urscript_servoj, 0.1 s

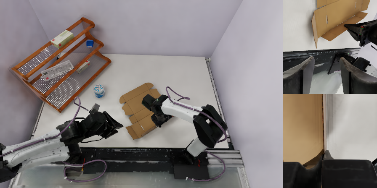R joints 45 92 55 -59 15 101, 179 -138 38, 12 -25 -96, -83 -56 4, 1. L joints -61 41 32 -35 -11 -92, 117 82 142, 51 -54 -67, 36 -58 73, 44. Camera -184 1 969, 52 -4 -85, 0 -100 5
servoj([0.7916, 1.5972, 0.9673, -1.0376, 0.2572, 1.7713]) # right
rq_move(251) # right
servoj([-1.0584, 0.7090, 0.5536, -0.6042, -0.1878, -1.6050]) # left
rq_move(126) # left

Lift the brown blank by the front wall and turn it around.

servoj([0.7663, 1.6096, 0.9903, -1.0078, 0.2609, 1.6812]) # right
rq_move(255) # right
servoj([-1.0105, 0.7431, 0.5736, -0.6042, -0.1476, -1.5644]) # left
rq_move(125) # left
